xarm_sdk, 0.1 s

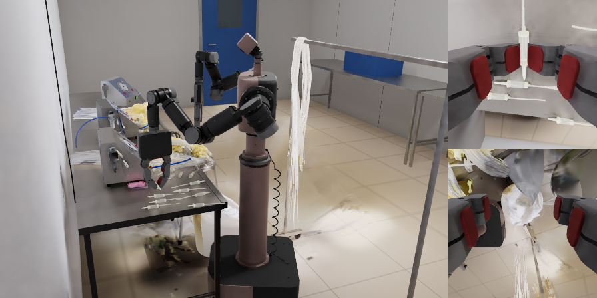R 346 -434 124, 4 -1 -100, -2 -100 1, 106. L 450 309 41, 1 0 -100, -85 -52 -1, 10. Base. Camera 55 1975 841, 5 -94 -34, -100 -5 0
right.set_servo_cartesian([345.6, -433.8, 124.0, 179.3, -2.1, -0.9])
right.set_gripper_position(850)
left.set_servo_cartesian([449.9, 309.2, 41.4, -179.6, -0.4, -58.5])
left.set_gripper_position(84)
base.move(0.0, 0.0, 0.0)

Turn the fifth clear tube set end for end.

right.set_servo_cartesian([345.8, -433.9, 124.1, 179.3, -2.1, -0.9])
right.set_gripper_position(848)
left.set_servo_cartesian([438.6, 303.1, 41.0, -179.5, -0.5, -34.0])
left.set_gripper_position(78)
